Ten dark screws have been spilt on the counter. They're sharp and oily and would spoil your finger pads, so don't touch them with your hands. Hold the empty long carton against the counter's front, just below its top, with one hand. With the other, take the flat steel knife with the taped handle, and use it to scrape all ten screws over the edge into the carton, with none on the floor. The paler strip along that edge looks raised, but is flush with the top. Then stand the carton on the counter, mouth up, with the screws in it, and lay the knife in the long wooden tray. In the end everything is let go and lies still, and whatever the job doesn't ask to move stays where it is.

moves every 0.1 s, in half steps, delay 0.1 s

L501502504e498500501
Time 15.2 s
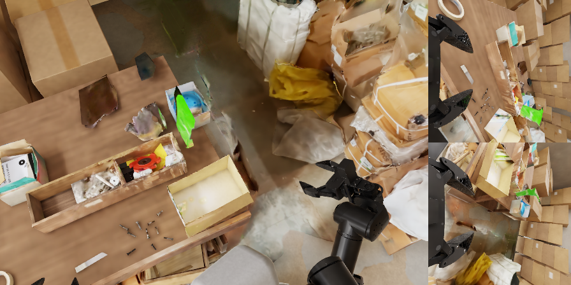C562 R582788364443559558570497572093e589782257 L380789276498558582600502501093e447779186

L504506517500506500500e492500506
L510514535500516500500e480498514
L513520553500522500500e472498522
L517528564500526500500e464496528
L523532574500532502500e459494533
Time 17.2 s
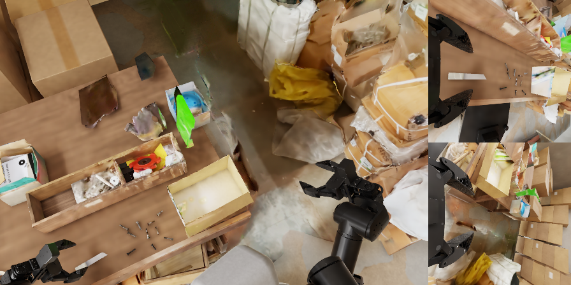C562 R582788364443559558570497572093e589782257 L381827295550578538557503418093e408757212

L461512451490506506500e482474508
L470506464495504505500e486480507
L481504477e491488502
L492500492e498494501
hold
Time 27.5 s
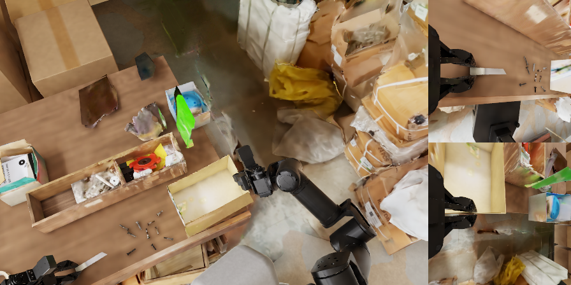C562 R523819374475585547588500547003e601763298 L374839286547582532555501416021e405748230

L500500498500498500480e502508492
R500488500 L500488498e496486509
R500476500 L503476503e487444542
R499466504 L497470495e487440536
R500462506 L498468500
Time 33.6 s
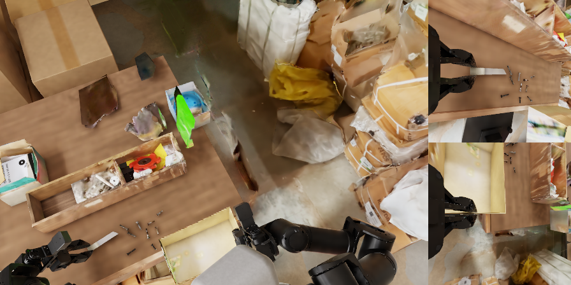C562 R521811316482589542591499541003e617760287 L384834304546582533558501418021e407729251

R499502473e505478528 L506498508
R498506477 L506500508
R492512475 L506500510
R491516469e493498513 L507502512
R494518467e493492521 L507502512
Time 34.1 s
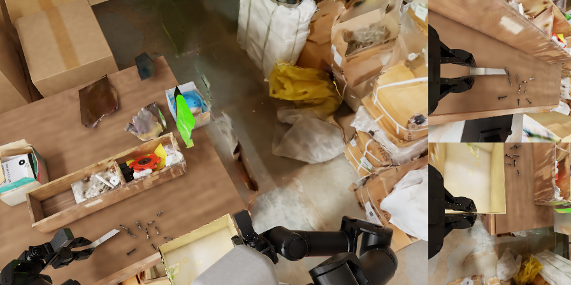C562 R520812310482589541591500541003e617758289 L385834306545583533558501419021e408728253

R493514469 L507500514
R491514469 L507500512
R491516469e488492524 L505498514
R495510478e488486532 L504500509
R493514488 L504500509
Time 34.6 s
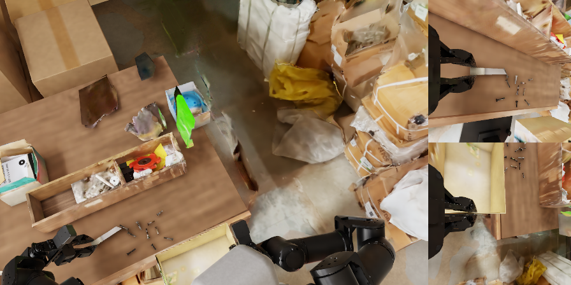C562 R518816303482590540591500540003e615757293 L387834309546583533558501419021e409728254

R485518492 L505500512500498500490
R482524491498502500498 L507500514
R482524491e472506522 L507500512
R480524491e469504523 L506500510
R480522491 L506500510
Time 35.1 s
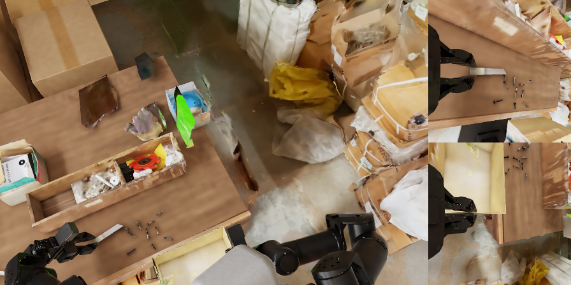C562 R515821301482590540592500540003e610758297 L388834311545583534559501419021e410728255

R480522489499498498498 L505498512
R482524489 L505500512
R487516493 L504500509
R487516493 L504500509
R483520494 L505500512
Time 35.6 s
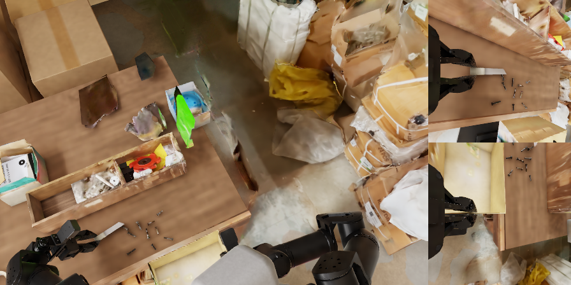C562 R510825299483590540591500541003e604761298 L389834313545583534559501419021e411727256

R480524491 L507500514
R481524487498500500498 L507500514
R481524485 L505500512
R481524487 L507500512
R481526487496500499498 L507500512500498500490
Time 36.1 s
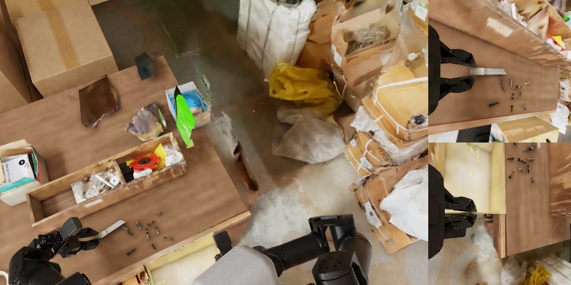C562 R506830298483590540591499541003e599764297 L390834315545583534559501419021e412728257

R483526485 L507498514
R488518489 L504498509
R486518488 L504500507
R483522487 L506500510
R481526485 L507500512
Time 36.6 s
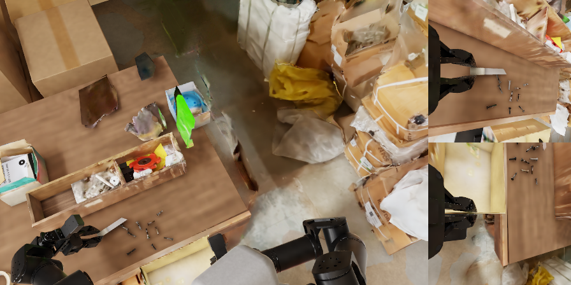C562 R501835296483591539591499541003e595767296 L391834317545583534560501420021e413727258

R483526485 L507500514
R481524487 L505500514
R481524487496500499498 L507500514
R481524485 L507500512
R483524487 L507500512
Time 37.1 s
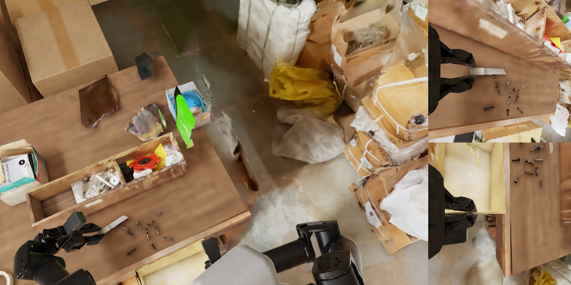C562 R497840294484591538591500541003e590770294 L392834320545583534559501420021e413728259

R486518490 L506500510
R484516490 L506500510500498498490
R482518491 L506500510
R480520489 L508500510
R480518491 L508500510
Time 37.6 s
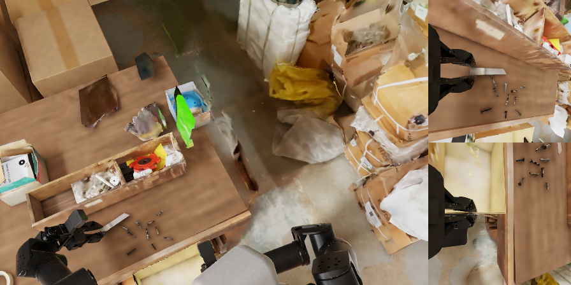C562 R493845292484591537591499541003e586772292 L393834321545583534560500420021e414728260

R482516491 L505500512
R484514492 L505500512
R484512492 L506500508
R485510492498500500498 L506500508
R487510493 L504500507
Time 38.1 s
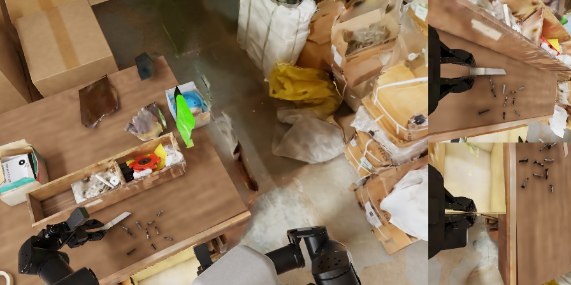C562 R490849291484592537591499541003e582774291 L394834323545583534560500420021e415728260

R487508495 L504498507
R488508497 L505500505
R489508495 L503500505
R489506495 L502500507
R489506495 L504500507
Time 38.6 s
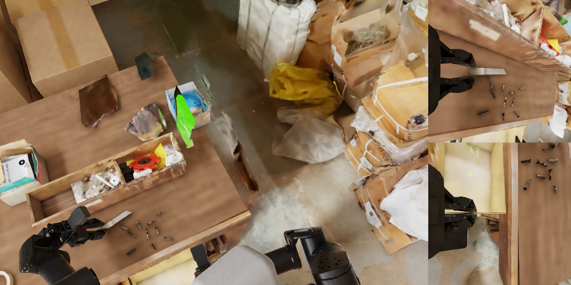C562 R488851290485592537591499541003e580775290 L395834324545583534560500420021e415729260

R489506495 L505500505
R491504496 L503500503
R494502499
R493502502
R493500504
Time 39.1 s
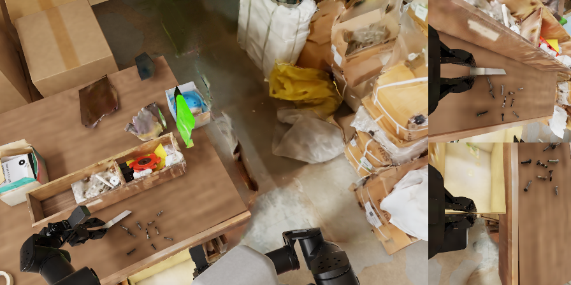C562 R487852290485592537591499541003e579775290 L395834325545583534560500420021e415729260

R492500508
R491498510
R491498512
R492496508
R492496506
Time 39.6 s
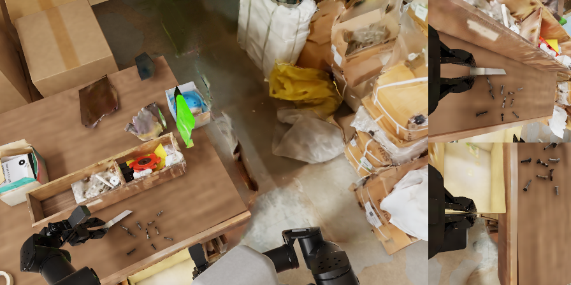C562 R487852291485592536591499541003e578775290 L395834325545582534560500420021e415729261

R493496504
R493496504
R493496504
R493496504
R495498503
R495498503
R495498503
R496498501
R496498501
R496496501
R496496501
R496498501
R498498501
R498496501
R498496501 L500520500498498500490
R498496501 L500542500
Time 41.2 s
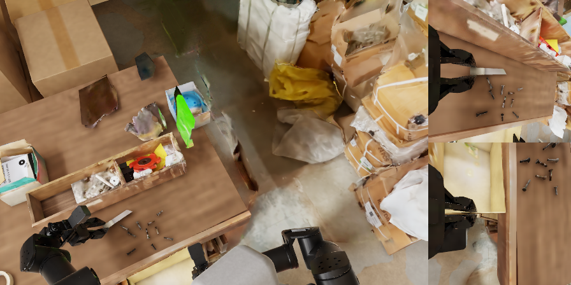C562 R486852292485592536591499541003e578775290 L395835325545582534561500420021e415730260

R498496501 L514534469500516500490
R498496501 L525514440500532500490
R498496501 L509502455498520501490
R498496501 L511504455498512501490
R498496501 L521502441500516502490
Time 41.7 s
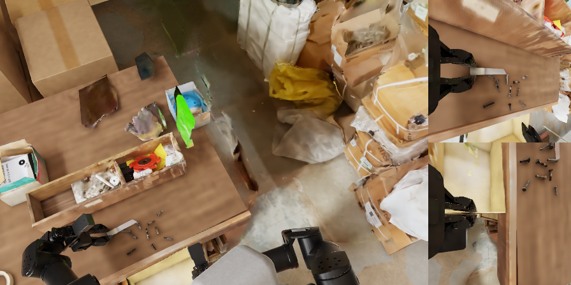C562 R486852292485592536591499541003e578775290 L399839318549582528548501412021e415735257

R498496501 L526502428498510500490
R498496501 L527502426
R498498501 L523502436
R498496501 L524502436
R498496501 L528502431496502501490
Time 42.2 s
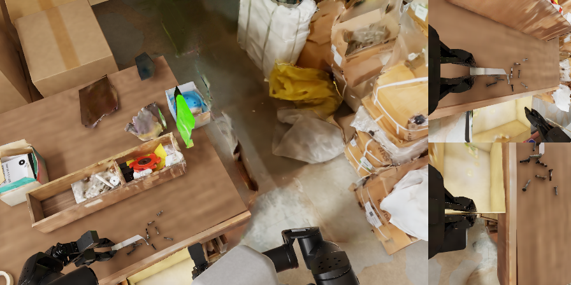C562 R486852292485592536591499541003e578775290 L406839304551582526543502410021e415726261

R498496501 L524502436
R498496501 L524502436
R498498501 L528502431
R498498501 L524502436
R498496501 L522502439
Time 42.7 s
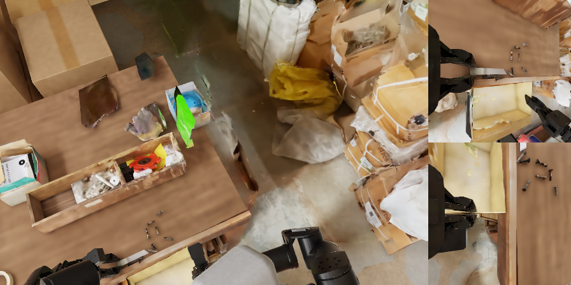C562 R486852292485592536591499541003e578775290 L412839289551582525543501410021e417722264

R498496501 L523502442
R498496501 L521502443498502500490
R498496501 L515502456
R498498501 L497482495
R498498501 L482462529e483446494
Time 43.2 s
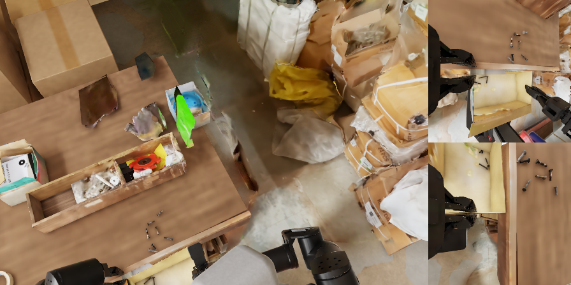C562 R486852292485592536591499541003e578775290 L417839279551582524542500409021e419722266

R498498501 L483466535e483454494
R498498501 L493484521
R498498501
R498498501
R498498501
